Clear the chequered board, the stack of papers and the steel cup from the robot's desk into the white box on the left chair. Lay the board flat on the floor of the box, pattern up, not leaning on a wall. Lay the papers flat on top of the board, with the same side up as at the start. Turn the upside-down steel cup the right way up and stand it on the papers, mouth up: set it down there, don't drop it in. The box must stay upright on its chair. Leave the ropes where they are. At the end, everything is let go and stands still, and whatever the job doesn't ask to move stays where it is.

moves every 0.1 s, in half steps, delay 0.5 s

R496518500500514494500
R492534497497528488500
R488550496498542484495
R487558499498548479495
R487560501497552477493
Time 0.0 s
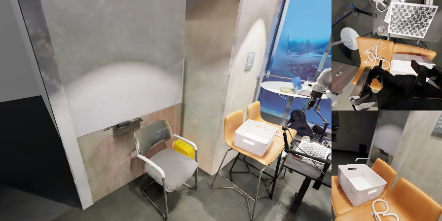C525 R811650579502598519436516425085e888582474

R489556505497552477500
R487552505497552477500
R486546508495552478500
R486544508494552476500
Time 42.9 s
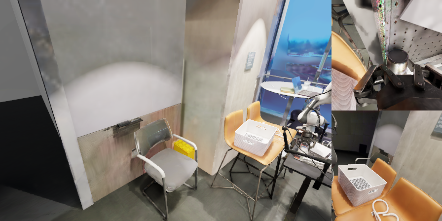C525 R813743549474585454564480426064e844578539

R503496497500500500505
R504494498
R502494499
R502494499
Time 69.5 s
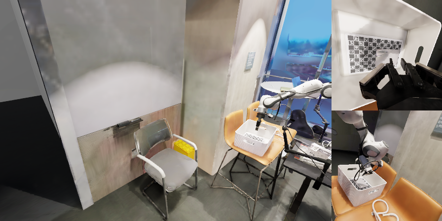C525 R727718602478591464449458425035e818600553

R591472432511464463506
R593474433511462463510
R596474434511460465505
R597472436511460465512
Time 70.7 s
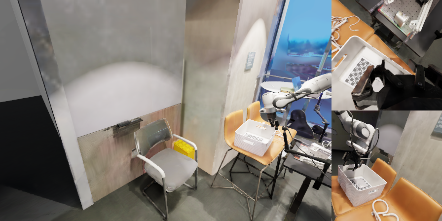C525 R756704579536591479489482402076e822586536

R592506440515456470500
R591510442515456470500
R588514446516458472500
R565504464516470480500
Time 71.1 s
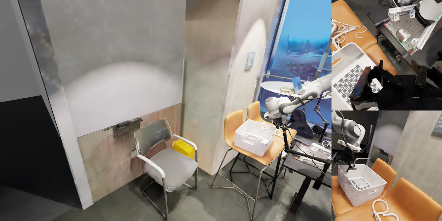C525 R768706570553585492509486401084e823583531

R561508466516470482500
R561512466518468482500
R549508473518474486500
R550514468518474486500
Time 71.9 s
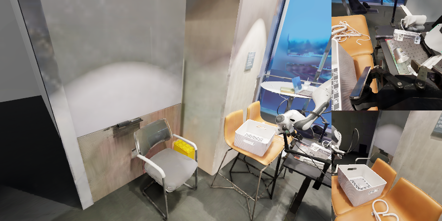C525 R790715555571567522544483412084e822581523

R517510489516486498500
R518508490516486498500
R515508489514488498500
R511506491514490498500
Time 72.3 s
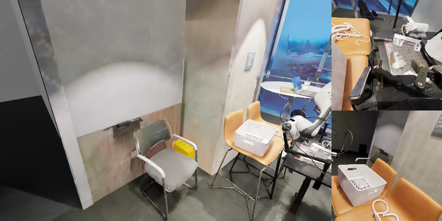C525 R797718550573560533554480418084e821582521

R510504492515490500500
R508504494515490500500
R508502494513490501500
R507502495514492503500
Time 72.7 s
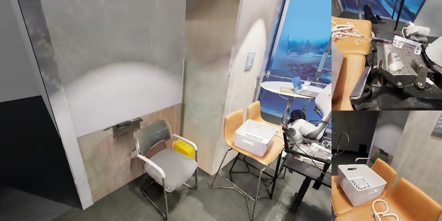C525 R801721547573556539559478422084e819583520

R502498499515494505500
R498496501513496505500
R497494503513498505500
R495494504513498505500
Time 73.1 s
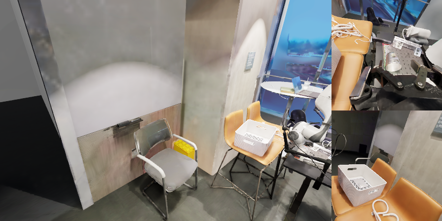C525 R803722546573554543562477425084e817583519

R495494504513498505500
R495494504513498505500
R496494502511500506500
R500494500508500503500
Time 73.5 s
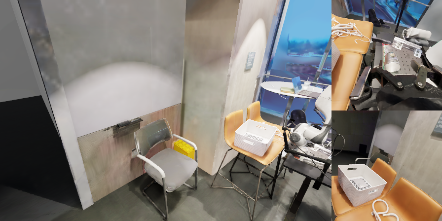C525 R804723545572553545563477426084e816584519

R500494500
R501494502
R501494502
R501494502
R501494502
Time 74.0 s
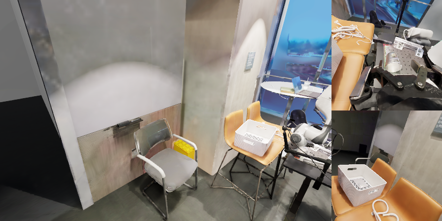C525 R803723545571552548564481426084e816584518

R501494502
R501494502
R501496502
hold
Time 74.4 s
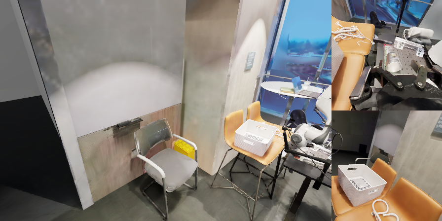C525 R803723545571552548564482425084e816584518

hold
hold
hold
hold
R513520505
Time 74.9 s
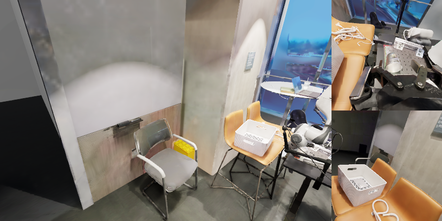C525 R803722545571551548564483425084e816584518

R522540512
R530560520
R533576521
R524566516
R521566513
R517560510
R512554508
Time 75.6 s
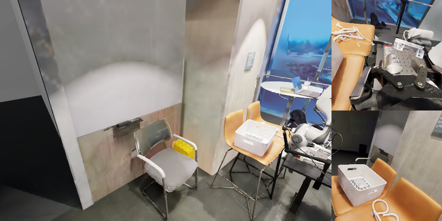C525 R805723546571551549565482426084e816584518

R511552506
R511548506
R510546504
R508540503
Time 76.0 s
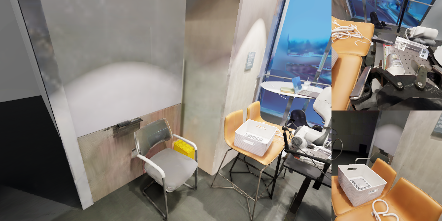C525 R809729549571551549565481426084e813586521

R508538503
R508538503
R508540503
R509542505
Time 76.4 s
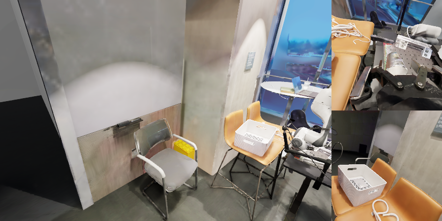C525 R811734550571551549565481426084e810589523

R508536503
R505532502
R503526501
R500524500
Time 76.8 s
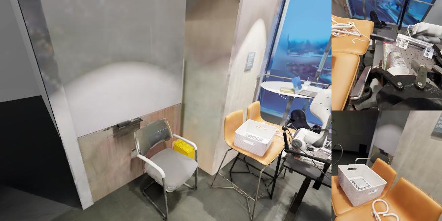C525 R813736550571551549565481426084e809590523

R498524501
R498524501
R500520500
R500516500
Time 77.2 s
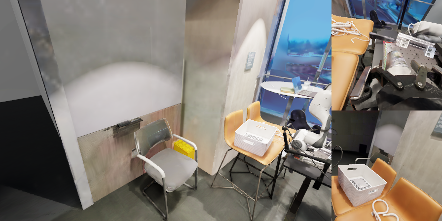C525 R814738551571550549565481426084e808592524

R496508502
R494504502
R494500502
R496498502
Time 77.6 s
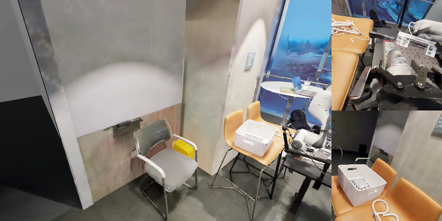C525 R814739551571551549565482426084e807592524

hold
hold
hold
R500498500500500500460
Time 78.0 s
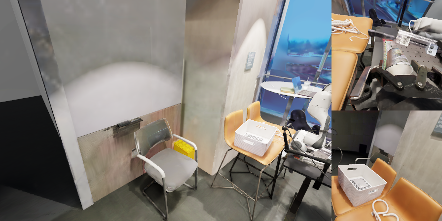C525 R814742551571552548564482425084e806593525

R500498500500500500460
R500498500500500500460
R500498500500500500460
R500498500500500500460
R500498500500500500460
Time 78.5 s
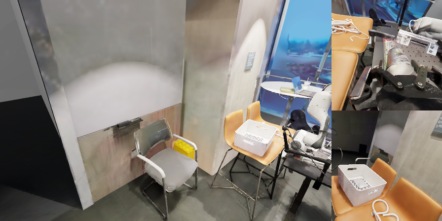C525 R813742551571552548564482425084e806593525

R500498500500500500460
hold
hold
hold
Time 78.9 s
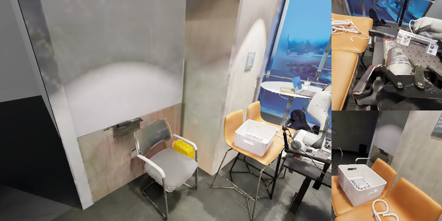C525 R813742551571552548564482425070e806593525

hold
R494460507496500506490
R488424514490500513490
R480392519484500520490
R477372518480500524490
R468376516474500530490
R458386513471500534490
R444406512469500539490
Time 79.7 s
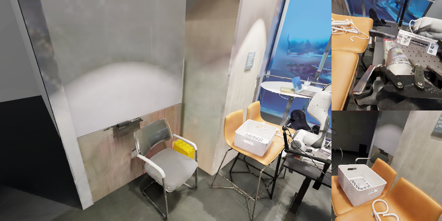C525 R813741552570553548564483425070e808592525

R433420515465498541490
R424432516464498543490
R419438519464498543490
R417444519465498541490
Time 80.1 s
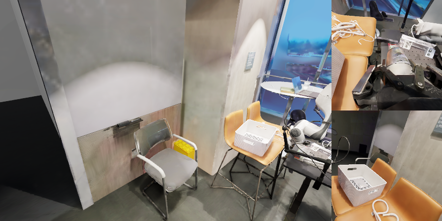C525 R806726557564564543565484426070e824580522

R415448520469498539490
R429460517474498530490
R427464517476498530490
R422468520476498530490
